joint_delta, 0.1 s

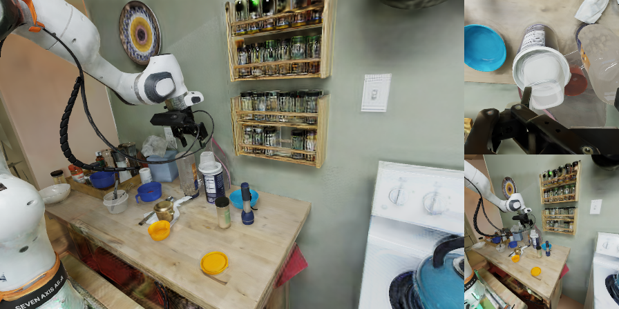R joints 1 -4 -1 -130 -1 141 -3, 569 -3 248, 24 -1 -97, -5 100 -3, 87. Camera -72 -617 540, 77 53 -36, 54 -84 -8

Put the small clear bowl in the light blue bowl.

R492532488548526480463501
